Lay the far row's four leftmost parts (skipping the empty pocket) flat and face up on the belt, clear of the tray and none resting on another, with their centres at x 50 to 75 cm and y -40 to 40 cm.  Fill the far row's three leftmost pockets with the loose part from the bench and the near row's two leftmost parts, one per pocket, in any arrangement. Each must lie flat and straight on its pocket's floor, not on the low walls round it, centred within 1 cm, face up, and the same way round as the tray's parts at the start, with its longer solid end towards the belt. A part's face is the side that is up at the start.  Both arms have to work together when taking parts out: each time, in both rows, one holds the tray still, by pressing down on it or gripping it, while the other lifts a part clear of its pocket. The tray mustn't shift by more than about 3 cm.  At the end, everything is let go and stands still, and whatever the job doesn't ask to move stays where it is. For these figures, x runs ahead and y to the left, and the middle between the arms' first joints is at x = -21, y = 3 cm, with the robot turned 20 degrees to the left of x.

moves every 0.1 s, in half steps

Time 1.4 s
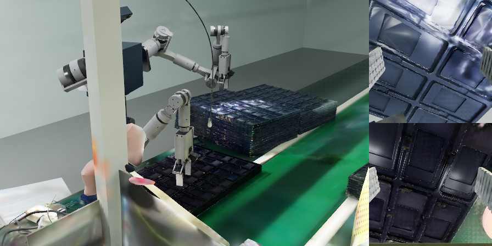C520 R497687597499600499466499406082e448657603 L550659805499600501465501406082e540639836

L501500478498506501500e503496490
L501498421494522500500e511486464
L496496353489542500500e518472432
L489494302487556498500e522460407
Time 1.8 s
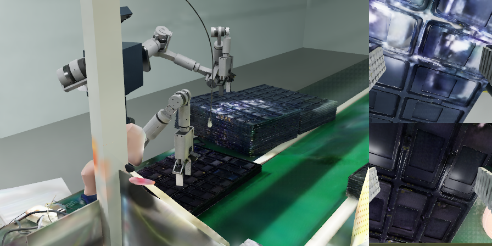C520 R497687597499600499466499406082e448657603 L550659783499600494446495416081e542635827

L479494276485562495500e518448391
L472494272487562488500e513440387
L468496286489560483500e505434390
L469498318491552480500e497440403
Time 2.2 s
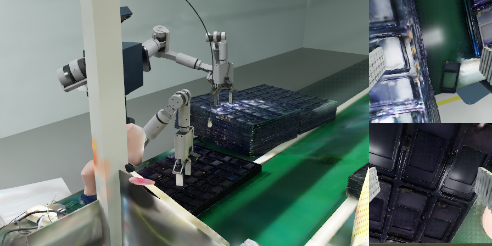C520 R497687597499600499466499406082e448657603 L544658735503598483414494450081e545624805

L476498362493540481500e495450425
L484498421498524488500e494466453
L494500472501510496500e498486482
L501498496
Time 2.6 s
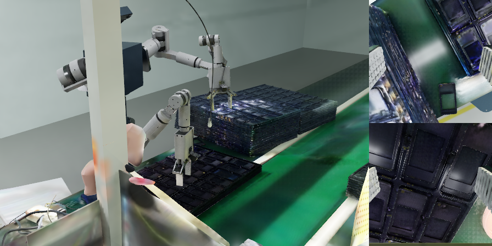C520 R497687597499600499466499406082e448657603 L541658720508598480407500465081e544618796

hold
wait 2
L501504496e500502500
L499520485499508503500e497508499
L499538473497520503500e494518500
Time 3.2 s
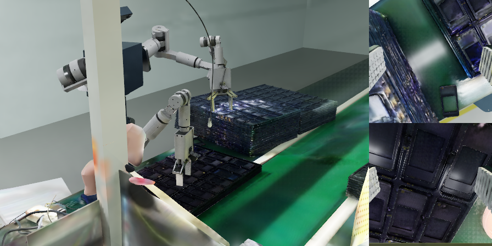C520 R497687597499600499466499406082e448657603 L542660718506598479405499469081e543619796

L501554466497526503500e491526499
L503566461495528504500e487532500
L507576459494530502500e485534501
L509580461494532500500e485536499
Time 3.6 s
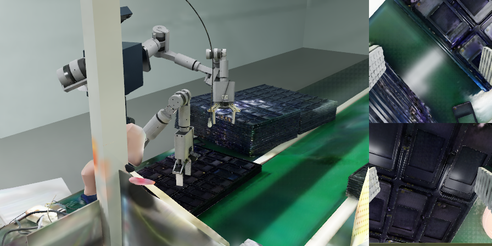C520 R497687597499600499466499406082e448657603 L543675709499596474400497493081e541625796

L511580464494530500500e483534500
L511576471493526498500e485532501
L511566477494522496500e486528503
L510552486497518497500e489520500
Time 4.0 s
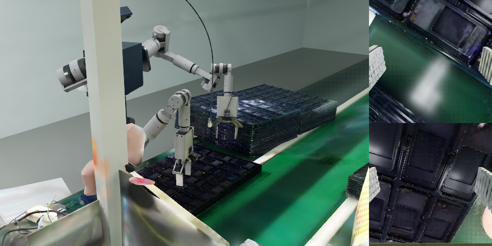C520 R497687597499600499466499406082e448657603 L546690702496595470401500512081e538632796

L504530494499510498500e494512500
L501512497e498504501
hold
hold
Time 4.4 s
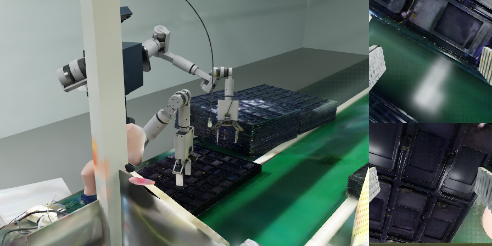C520 R497687597499600499466499406082e449656603 L546693702496595470401500515081e537633796

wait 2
R508502506e506498504
R533506522502504499500e517494517
R566512547506510498500e535488532
R592516573505514496500e547482549
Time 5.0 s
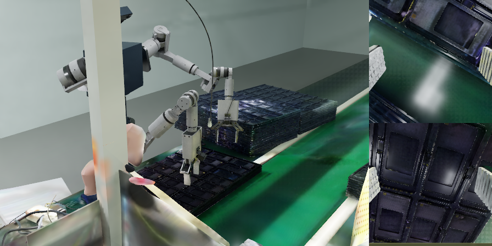C520 R507689604501600501460502408082e454654608 L546693702496595470401500515081e537633796

R609516597505514496500e558474562
R618518617503514497500e565466574
R623516636499516496500e566456585
R621510648495516493500e564448590
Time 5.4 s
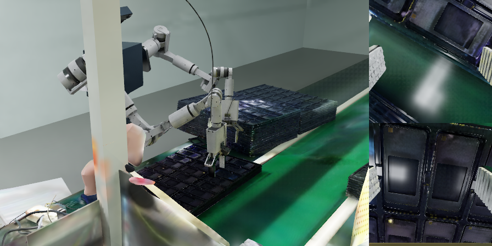C520 R530693625504600502450504414082e465648622 L546693702496595470401500515081e537633796

R610508654491512493500e559442594
R596504650488512490500e551438596
R581500639485510486500e541438591
R568498624484508485500e530440585
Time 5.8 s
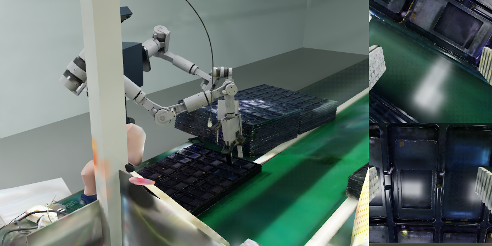C520 R554695659514599490440500420082e477635643 L546693702496595470401500515081e537633796

R554492604486506484500e523446575
R540490583486504486500e514454563
R529492558489504487500e509464548
R517494534495502491500e503482527
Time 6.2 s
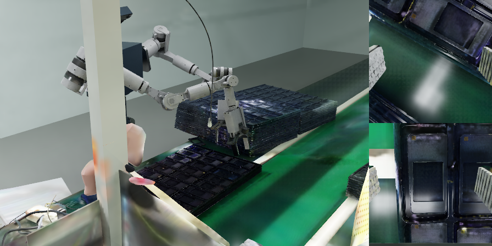C520 R562693675524595481437500423082e480626655 L546693702496595470401500515081e537633796

R507496513e501492510
hold
hold
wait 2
R497508499500498500460 L496506499498500501460
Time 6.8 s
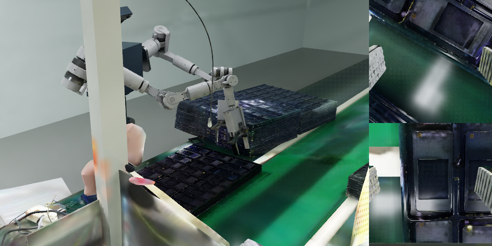C520 R562693676524595481437500423078e480626656 L546693702496595469401500515077e537633796

R494514500500498500460 L492512501498500501460
R494514500498498501460 L492514501500500500460
R494516500498498501460 L492512501500500500460
R494514500500498500476e502500482 L492512501500500500467
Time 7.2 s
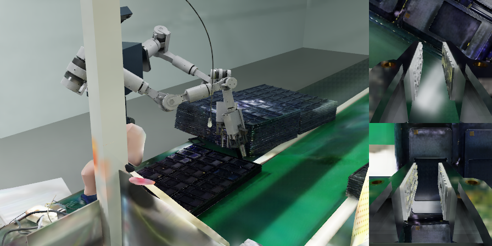C520 R561696676524595481438500422014e479627655 L544696702496595469401501515009e536635797

R496512499501498502490e503496480 L494512500500500500482
R496510495 L494510500
R497504499 L496506499
R498506501 L498506501
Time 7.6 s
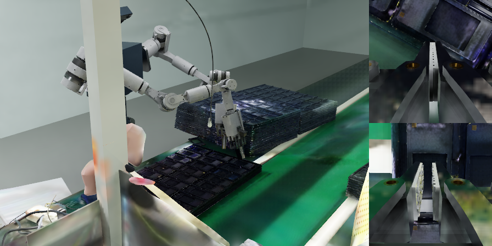C520 R560698676524595481438499421008e480627653 L543697702496595469401501516000e536636797

R500508500 L500508500
R500508500e504494488 L500508500
R500508500e505492485 L500506500
R501506496 L500506500
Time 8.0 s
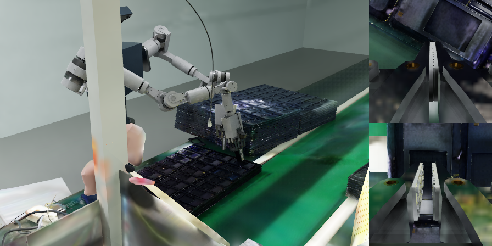C520 R560700676524595481439499421008e480627652 L543699701496595469401501515000e535637797

R499504498 L500506500
R500506500 L501506502
R500506500 L501504502
R500504500 L498504501
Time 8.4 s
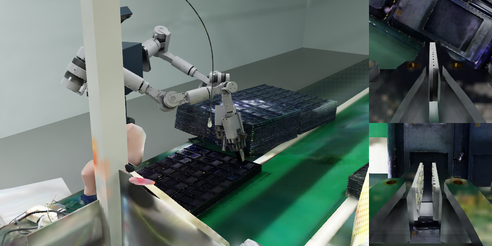C520 R561701676524595481438500421008e480626652 L543700702496595469401501515000e535637797

R500504500e504492488 L500504500
R500504500e504490488 L500506500
R501504497 L500506500
R500504500 L500504500
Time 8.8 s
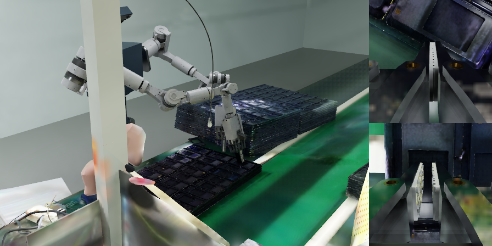C520 R560702676524595480439499421008e480625651 L543701701496595469401501515000e535638797

R500504500 L501504502
R500504500 L501506502
R500504500 L500506500
R500504500e503494490
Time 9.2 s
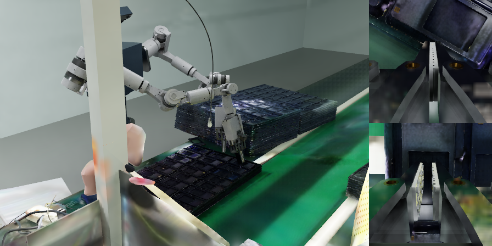C520 R560703676524595481438499421008e480625651 L543702702496595469401501515000e535638798

Re503494490
hold
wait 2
L500502500
L500504500
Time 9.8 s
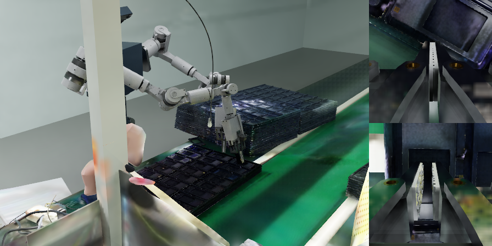C520 R560703676524595481439499421008e481625651 L543702702496595469401501515000e534638798

L500506500
L500506500
L500500500
L500500500
L500500500
L499498503
L499498503
hold
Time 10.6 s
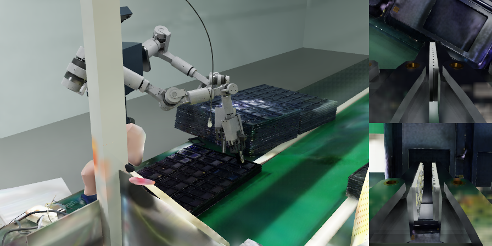C520 R560703676524595481439499421008e481625651 L543702702496595469401501516000e534638798

L500502500
L500504500
L500504500
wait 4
R500502500
R500504500
R500506500
hold
R500500500
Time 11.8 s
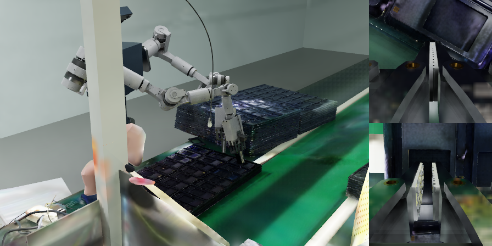C520 R561703676524595481439499421008e481625651 L543702702496595468401501516000e534638798

hold
R498500501
R498498501
hold
R500502500
R500504500
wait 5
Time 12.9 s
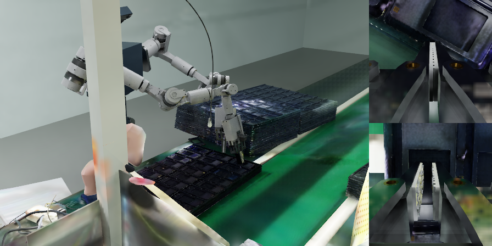C520 R561703676524595481439500421008e481625651 L543702702496595468401501516000e534638798

R499500498500500500524
R499500498500500500524
R500502500500500500519
R500502500500500500509
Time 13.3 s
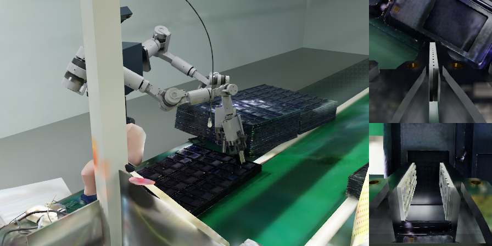C520 R561703676524595481439500421022e481625650 L543702702496595468401501516000e534638798

R498500501500500500509
R498500501500500500509
R500488500500502500509
R500474500500502500509
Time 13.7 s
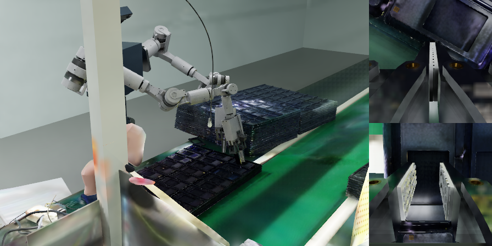C520 R560702676524595481438500421022e481624650 L543702701496595468401501516000e534638798

R503454501501500497509
R503440501501500497509
R502464499500500500509
R502490499500500500509
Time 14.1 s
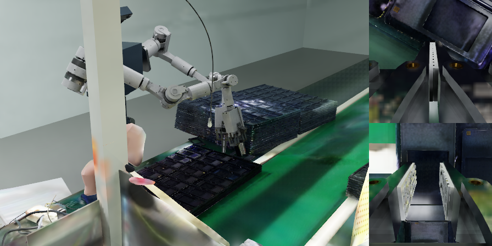C520 R561693676525595481438500422022e482622649 L543702701496595468401501516000e534638798

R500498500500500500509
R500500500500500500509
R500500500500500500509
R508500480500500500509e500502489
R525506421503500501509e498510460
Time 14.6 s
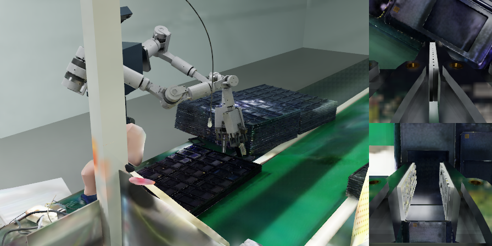C520 R562694672524595481439500421022e482622646 L543702701496595468401501516000e534638798

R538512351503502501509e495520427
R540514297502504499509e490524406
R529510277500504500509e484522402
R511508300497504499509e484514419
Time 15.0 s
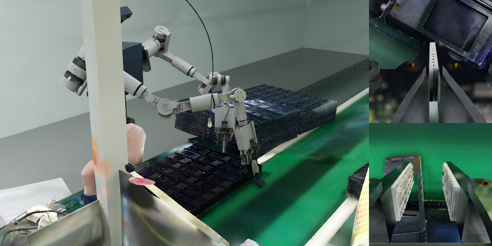C520 R569696635524595482438500421028e480626630 L543702701496595468401501516000e534638798

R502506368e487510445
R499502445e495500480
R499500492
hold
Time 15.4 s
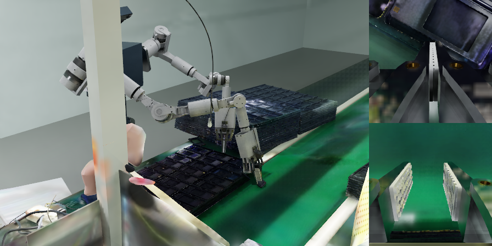C520 R569697618524595480437500423030e478628623 L543702701496595468401501516000e534638798

hold
hold
hold
R502500512499498503540
R506500523501498502540
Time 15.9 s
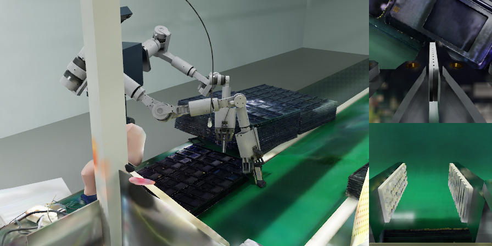C520 R569697619523595481437500422049e479627624 L543702701496595468401501516000e534638798

R506500530503496501540
R506498528501496504521
R506498528501496504510
R506498521
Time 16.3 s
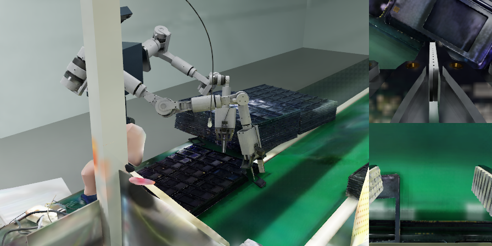C520 R571696625522596482439499421078e481624628 L543702701496595468401501516000e534638798

R506498521501498502500
R505500526501496502500
R506498528503496501500
R504500524501496502500
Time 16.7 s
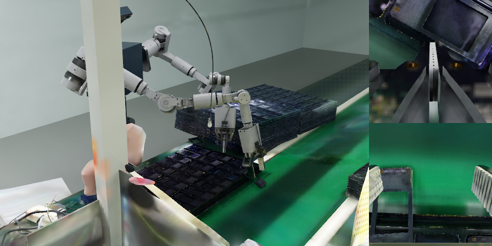C520 R572696630521596484441499419078e482621632 L543702701496595468401501516000e534638798

R505498520
R505498520501498502500
R504500516
R501500515503498501500
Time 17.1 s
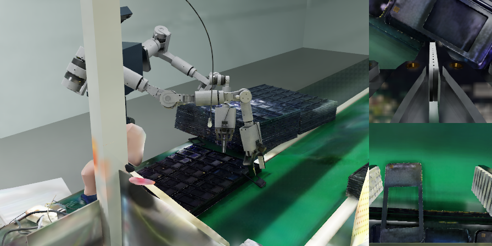C520 R573696633520597484442499418078e484617635 L543702701496595468401501516000e534638798

R503498514
R502500512501498502500
R502500512
R502498512
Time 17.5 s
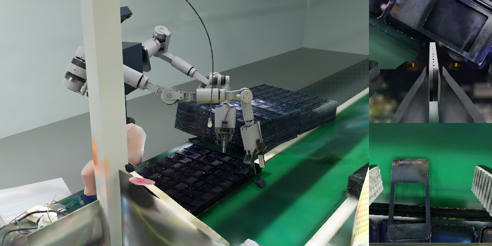C520 R573696636520597485443499418078e485615637 L543702701496595468401501516000e534638798

R502498512501498502500
R503500509
R503498508
R501498508e501498504
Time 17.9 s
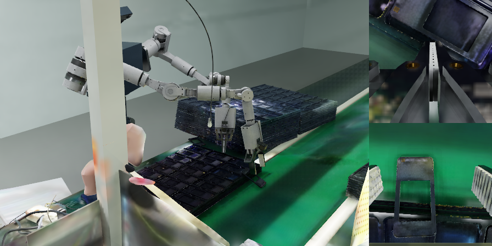C520 R574696638519597486444499417078e486611639 L543702701496595468401501516000e534638798

R501500508
R500500506500498500500
R501498504
R501500504
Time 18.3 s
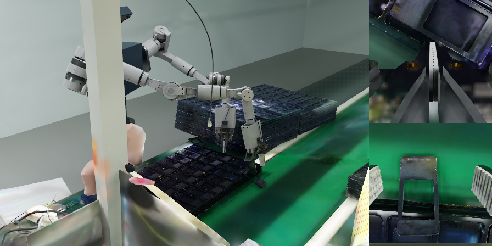C520 R574696639519597486445499417078e486610640 L543702701496595468401501516000e534638798

R500500506
R502500506e505480507
R502498506501498502500e505474509
R501498502
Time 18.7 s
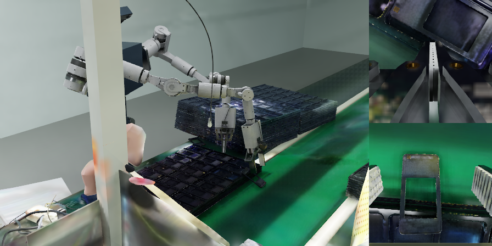C520 R574696640519597486445498416078e487607642 L543702701496595468401501516000e534638798

R499500509
R500500506
R502500506
R502500506
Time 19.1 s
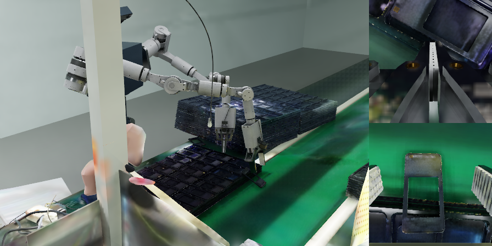C520 R574696641519597486445499416078e487605644 L543702701496595468401501516000e534638798

R501498504
hold
hold
hold
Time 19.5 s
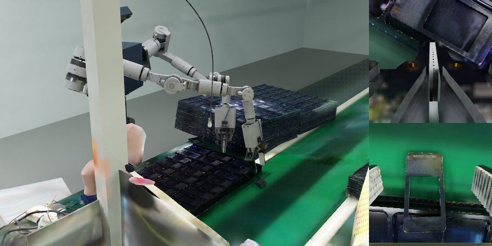C520 R574696641519597486445499416078e487604644 L543702701496595468401501515000e534638798

hold
hold
R499512503503498501500
R499524504
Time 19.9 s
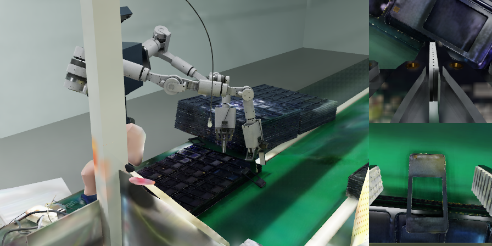C520 R575697641519597487446500416078e487604645 L543702701496595468401501515000e534638798

R499528504
R498530505
R498530505501498502500
R498528507
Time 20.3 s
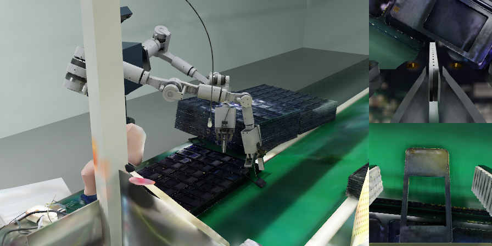C520 R574703642520597488447500415078e487608646 L543702701496595468401501515000e534638798

R499520504
R499520504501500502494
R501522502501500502494
R501518502501500502495
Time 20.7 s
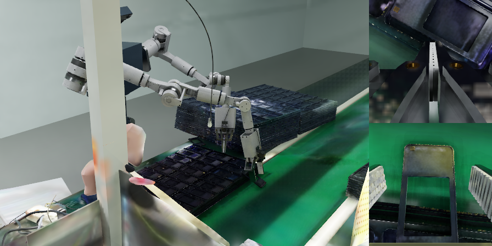C520 R574707643520597488447501415073e486611647 L543702701496595468401501515000e534638798

R500508500501500502468
R500502500501500504470
R500502500499500503478
R500502500499500503492
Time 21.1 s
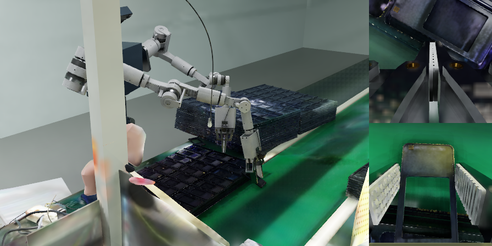C520 R574708643520597488448500415051e486611648 L543702701496595468401501515000e534638798

R501502502501500504492
R500500500501500502492
R505488496
R510478492
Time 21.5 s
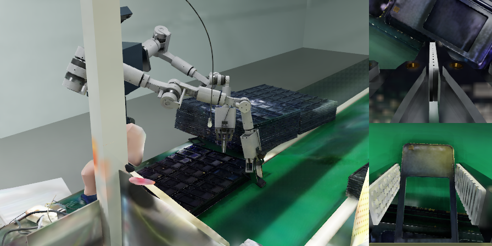C520 R574707643520597489448501415051e487610648 L543702701496595468401501515000e534638798

R517462483499500498490
R513472489
R505492496
hold
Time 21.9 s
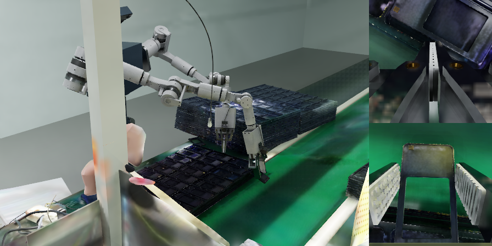C520 R577702641522597488448502415051e487608648 L543702701496595468401501515000e534638798

hold
hold
R508494493496500495490
R518490485492500488490
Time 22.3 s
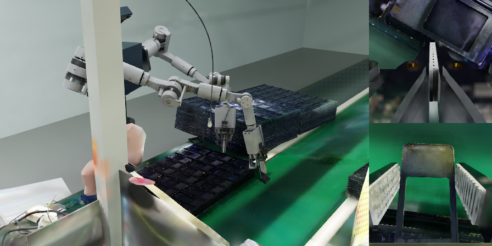C520 R578701639524596486448501415051e486610649 L543702701496595468401501515000e534638798

R520488484488500485490
R522488484488502483490
R514502486490500484490
R516502479489502481490e467574501
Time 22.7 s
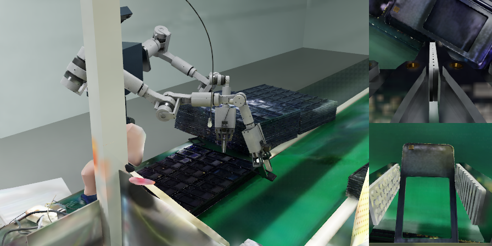C520 R583698636537591478448501415051e480627655 L543702701496595468401501515000e534638798

R514504480489502481490e469564492
R515510476487502481490
R513516476487504481490
R512518479488502483490
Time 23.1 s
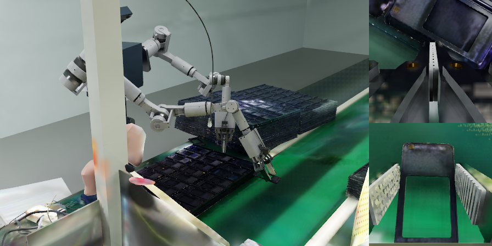C520 R587701633549582470447500415051e474640654 L543702701496595468401501515000e534638798

R507522483492502488490e481534471
R503528484495502491490e487524462
R505526479491500493490
R503518484494502494490
